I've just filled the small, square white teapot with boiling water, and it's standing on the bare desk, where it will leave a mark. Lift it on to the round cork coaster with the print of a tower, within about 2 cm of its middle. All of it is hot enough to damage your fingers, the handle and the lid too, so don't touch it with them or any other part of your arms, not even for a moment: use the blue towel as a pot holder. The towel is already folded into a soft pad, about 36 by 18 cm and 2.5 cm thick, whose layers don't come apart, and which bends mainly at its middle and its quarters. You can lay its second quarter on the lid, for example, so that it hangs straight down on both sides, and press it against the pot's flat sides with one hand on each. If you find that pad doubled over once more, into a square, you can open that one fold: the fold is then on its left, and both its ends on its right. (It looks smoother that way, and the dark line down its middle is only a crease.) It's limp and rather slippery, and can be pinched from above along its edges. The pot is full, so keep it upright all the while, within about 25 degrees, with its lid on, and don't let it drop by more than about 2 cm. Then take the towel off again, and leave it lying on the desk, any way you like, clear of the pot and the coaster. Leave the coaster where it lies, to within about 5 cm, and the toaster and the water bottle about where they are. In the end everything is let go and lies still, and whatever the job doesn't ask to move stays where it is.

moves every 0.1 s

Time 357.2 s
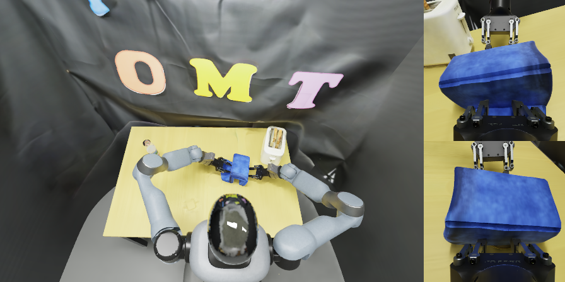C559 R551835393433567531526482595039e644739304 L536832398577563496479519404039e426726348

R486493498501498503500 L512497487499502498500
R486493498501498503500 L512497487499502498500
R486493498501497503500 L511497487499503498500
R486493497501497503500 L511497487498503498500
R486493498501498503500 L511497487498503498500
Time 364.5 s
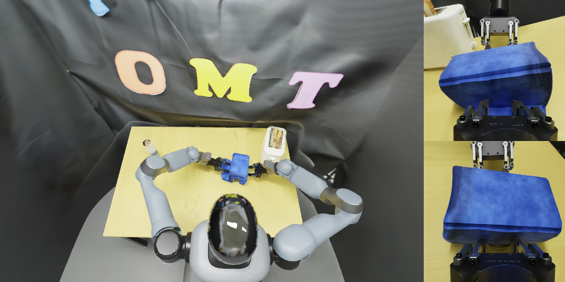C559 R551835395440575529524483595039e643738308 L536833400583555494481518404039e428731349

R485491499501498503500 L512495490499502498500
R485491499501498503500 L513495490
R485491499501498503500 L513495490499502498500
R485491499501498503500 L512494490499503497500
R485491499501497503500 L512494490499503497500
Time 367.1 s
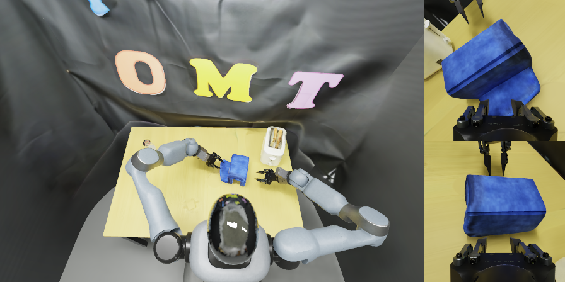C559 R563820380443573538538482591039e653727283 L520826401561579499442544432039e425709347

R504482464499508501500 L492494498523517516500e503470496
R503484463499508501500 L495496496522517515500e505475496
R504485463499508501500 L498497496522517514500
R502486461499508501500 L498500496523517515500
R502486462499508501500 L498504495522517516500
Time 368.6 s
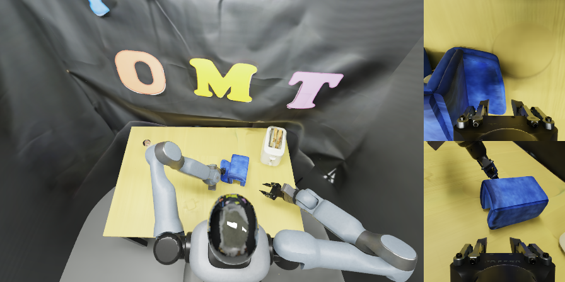C559 R568811359450572547554483583039e654715258 L517839400521583552403512519039e448699353

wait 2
L498502500
L498505499500500502500
L498507499
L499506499e487516502
L498506499e481519501
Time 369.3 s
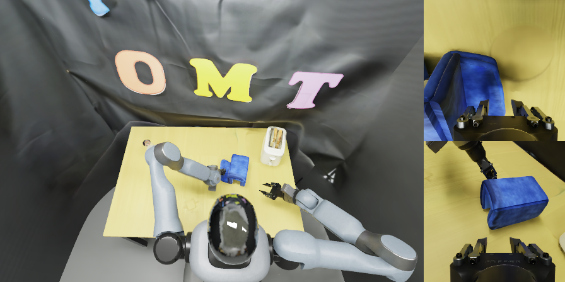C559 R568811359450572547554483583039e654715258 L516841400519583552402510519039e447702353

L499507499
L501505499
L500505501
L500506501e490515501
L500506500e488516500
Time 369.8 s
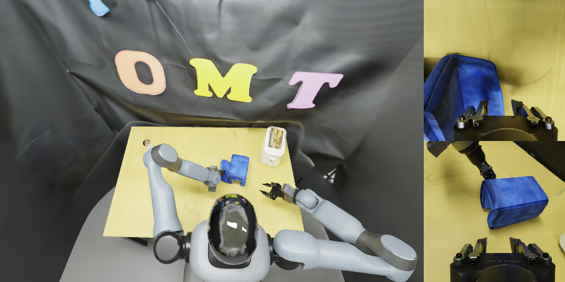C559 R568811359450572547554483583039e654715258 L516844400519583552402510519039e443707353

L499507499
L500507499
L500506499
L500500500
L500500500
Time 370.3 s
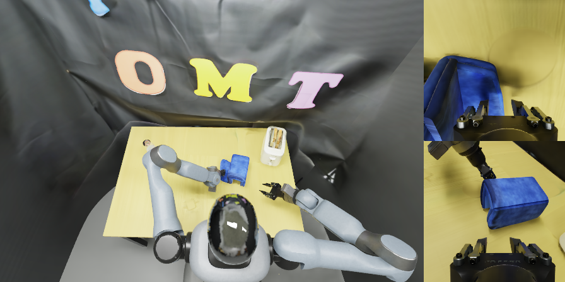C559 R568811359450572547554483583039e654715258 L516845400519583552402511519039e442709353

hold
hold
L500501499500500500460
L500501499500500500460
L499502499500500500472
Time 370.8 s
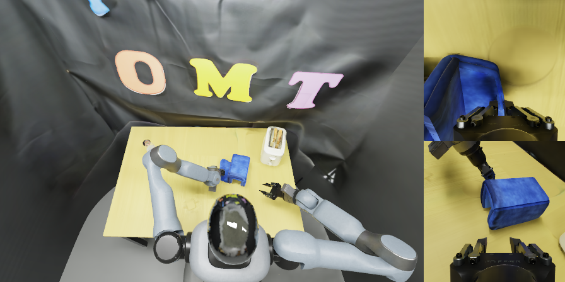C559 R568811359450572547554483583039e654715258 L516845401519583552402511519011e442709353

L499502498500500500490
L499501499500500500490
L500500499500500500490
hold
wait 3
L496482500501500503490
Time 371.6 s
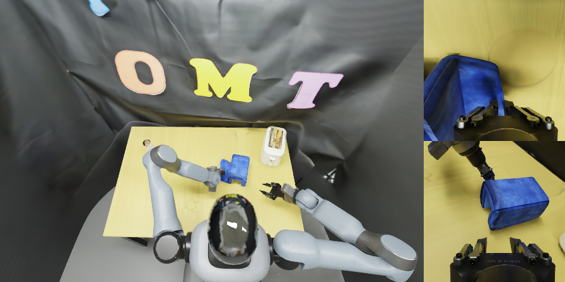C559 R568811359450572547554483583039e654715258 L516844400518583552402510519011e442708353

L491464500502500506490
L495452503502500507490
L498451502502500507490e493470491
L503446502503501508490e495471490
L505443501503501508490
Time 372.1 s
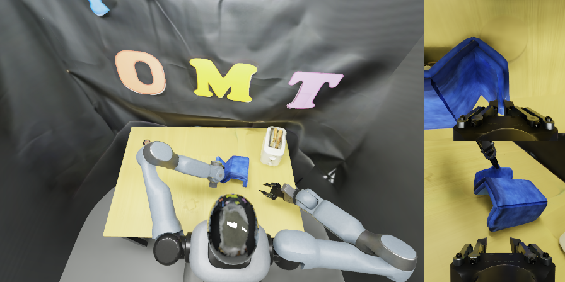C559 R568811359450572547554483583039e654715258 L511822399505584554402494519011e441693349

L512436501504501508490
L516432500504501510490
L524433499503501508490e513473490
L530434499503501506490e511481492
L536439497503500504490
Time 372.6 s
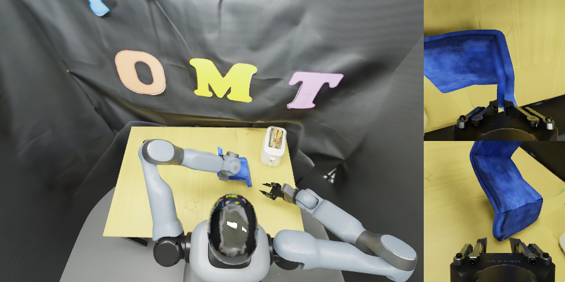C559 R568811359450572547554483583039e654715258 L520792398492582556404478519011e448678344

L543441496503500503490
L545443496
L545443497e525485491
L538442498e519484489
L532443497
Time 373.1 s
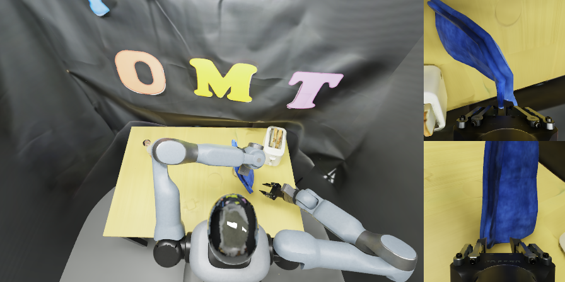C559 R568811359450572547554483583039e654715258 L539766394490582557405475519011e461668339

L522443500
L516445501
L505448504e500473476
L498451504e496472473
L483460508
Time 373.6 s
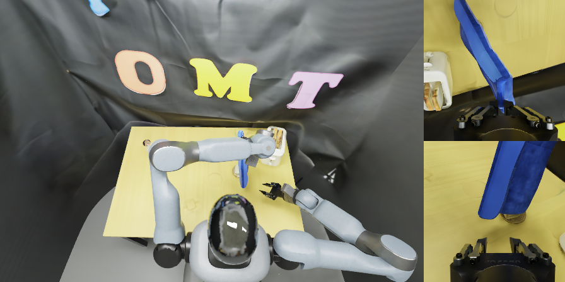C559 R568811359450572547554483583039e654715258 L542742394491581557405475520011e461658330

L472471509501498499490
L462485507e471487483
L459494504501498500490e470487480
L455504503501497500490
L456511501500497500490
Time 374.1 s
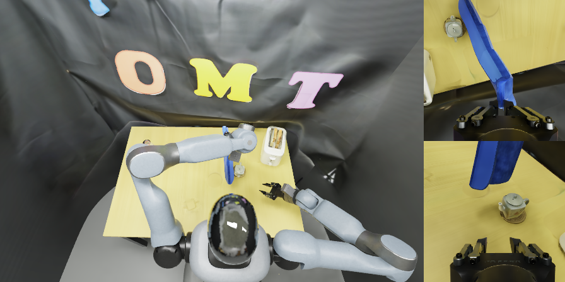C559 R568811359450572547554483583039e654715258 L522739397488581557404476515011e446654323

L460524498500497500490
L467533496501497500490e480501494
L465541493e481502494
L460538493500498501490
L452532492500496499490
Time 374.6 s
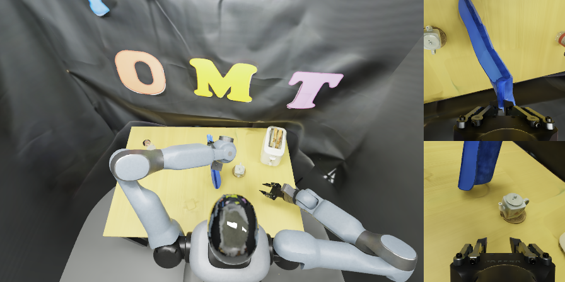C559 R568811359450572547554483583039e654715258 L501756395485581557404476510011e432657320

L449529490499496499490
L442521489499497498490
L440514489500497497490
L439515490500497497490
L441520490500498497490
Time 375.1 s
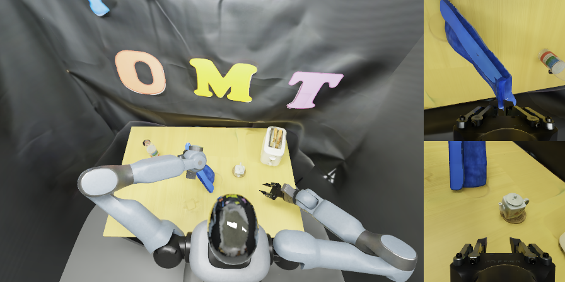C559 R568811359450572547554483583039e654715258 L471766389485582556402479504011e406668308

L442526491500498496490
L444529492500498496490
L447534492499498496490
L449536493499499496490
L452541496500499495490
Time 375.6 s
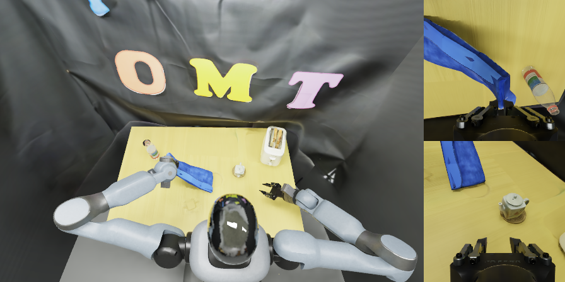C559 R568811359450572547554483583039e654715258 L443784385489583555401485503011e382695287

L455544499500499494490
L458548501499499494490
L460549504500498494490
L463554503500498494490
L466559501499498494490
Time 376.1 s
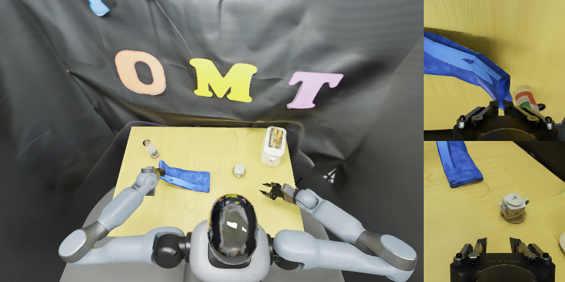C559 R568811359450572547554483583039e654715258 L424809385498583556400495503010e376728267

L470561501499498493490e501505490
L472562502499498493490e498482507
L477552500498499495490
L482541501499499496491
L488529504500499497491
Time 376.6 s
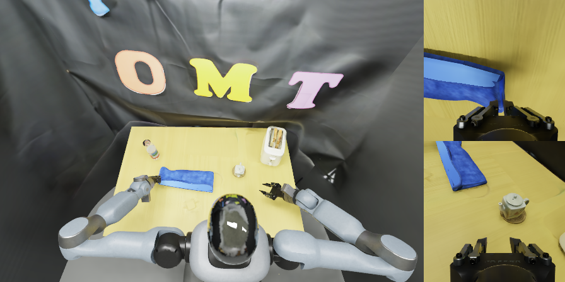C559 R568811359450572547554483583039e654715258 L417834385507583555400507502010e376718274

L488530500499500499491
L493519499499500499531
L494505501500500500531
L498497505501499500525
L498497505501499500508
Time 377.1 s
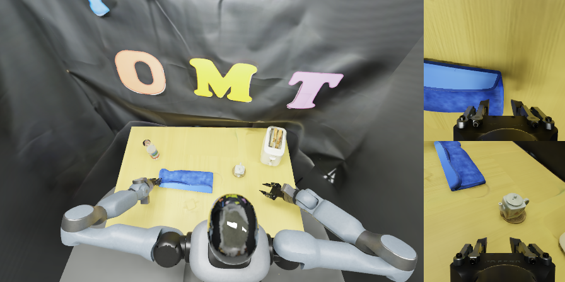C559 R568811359450572547554483583039e654715258 L415841384508584554400509502039e377711284

L499498504
L499498504
L499498503
L499499502
L495484494500500500520
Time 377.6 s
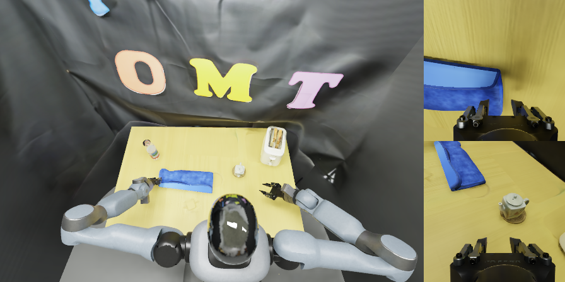C559 R568811359450572547554483583039e654715258 L413840384507584554400507502042e378714281

L497478492500500500520
L504465492502499497515
L503453491503500499500e509538446
L499457483
L506464478
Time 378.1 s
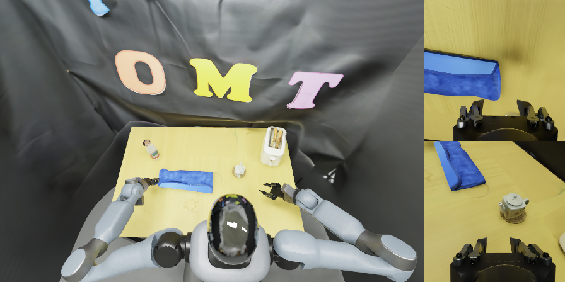C559 R568811359450572547554483583039e654715258 L413823376508583555400508501059e380738249

L506464479e507502471
L506478488e502493486
L503494496
L501502498
hold
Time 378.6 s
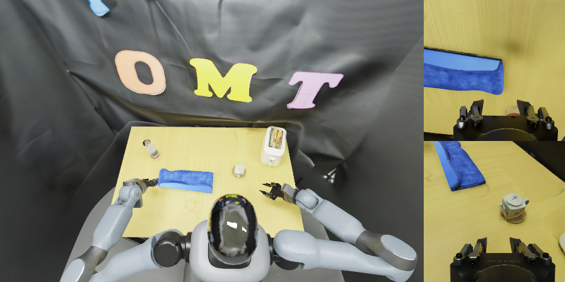C559 R568811359450572547554483583039e654715258 L414815372508583555400508502059e382739243

hold
hold
hold
hold
hold
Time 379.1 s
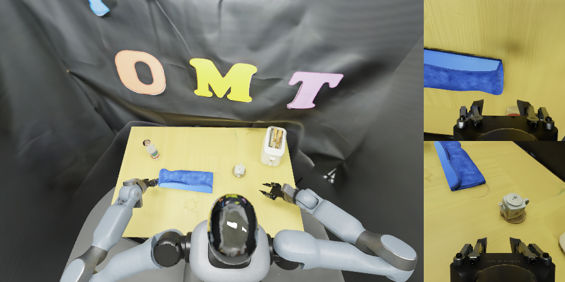C559 R568811359450572547554483583039e654715258 L414815372508583555400508502059e382739243

hold
hold
hold
hold
hold
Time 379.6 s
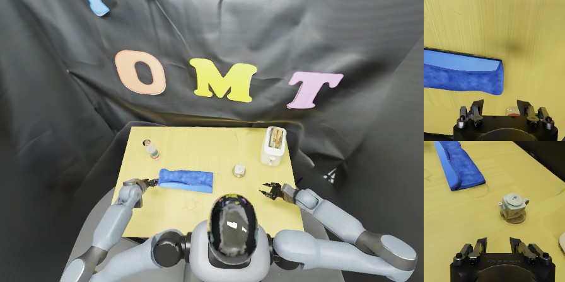C559 R568811359450572547554483583039e654715258 L414815372508583555400508502059e382739243

done
